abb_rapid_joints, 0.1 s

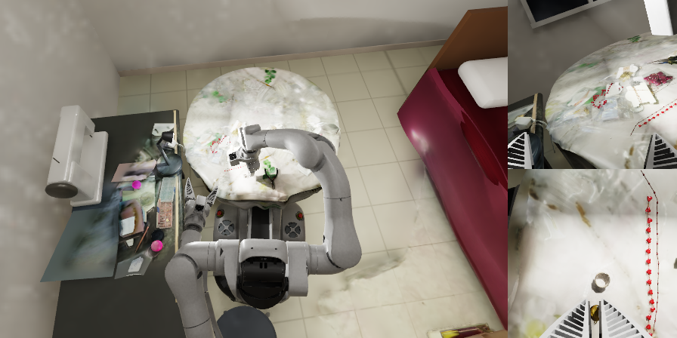R joints 37 7 -134 -83 76 -36 45, 468 55 33, 0 0 -100, 96 27 0, 9. L joints 155 -18 -4 -168 28 18 -27, 364 263 122, 94 1 -35, -11 -94 -31, 119. Camera -163 20 1300, 46 1 -89, 3 -100 0
T_ROB_R: MoveAbsJ [36.6,6.8,-134.4,-82.7,75.8,-35.7,45.3], vmax, fine, tool0;
T_ROB_R: g_MoveTo 9.1;
T_ROB_L: MoveAbsJ [154.6,-17.6,-4.1,-167.6,27.6,18.0,-26.6], vmax, fine, tool0;
T_ROB_L: g_MoveTo 119.2;

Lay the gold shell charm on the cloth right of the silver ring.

T_ROB_R: MoveAbsJ [35.3,6.7,-133.8,-82.3,73.9,-35.8,45.4], vmax, fine, tool0;
T_ROB_R: g_MoveTo 5.4;
